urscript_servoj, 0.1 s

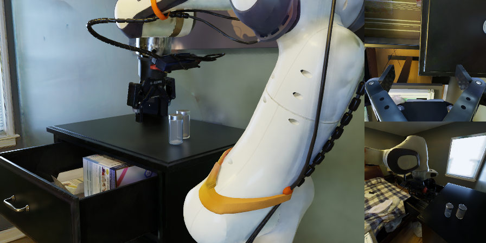R joints -5 -26 -11 -128 -6 109 -18, 427 -143 108, 10 -4 -99, 7 -100 4, 88. Camera -349 500 303, 70 -68 -20, -70 -72 0
servoj([-0.0880, -0.4551, -0.1921, -2.2290, -0.0990, 1.9036, -0.3219])
rq_move(0)

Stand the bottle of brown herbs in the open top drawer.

servoj([-0.1051, -0.3851, -0.2154, -2.1568, -0.0922, 1.8857, -0.2997])
